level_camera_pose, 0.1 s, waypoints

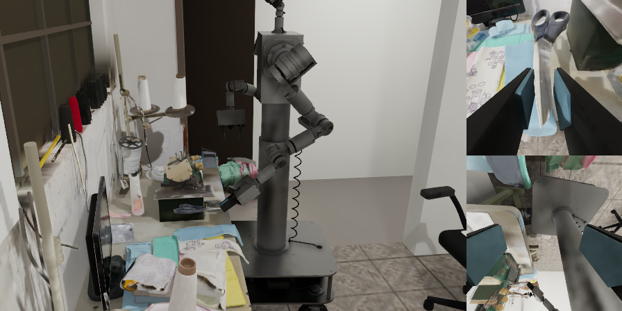R -6 684 2170, 5 94 -34, 99 0 15, 81. L -35 747 1458, -79 59 -17, -12 12 99, 19. Base. Camera 841, 0 34 94, 100 0 0
R498671792505594466599500515081 L491687614421559483488512599019 B500500500

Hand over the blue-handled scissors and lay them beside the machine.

R498671792505594466599500515082 L484695617421559483487511598007
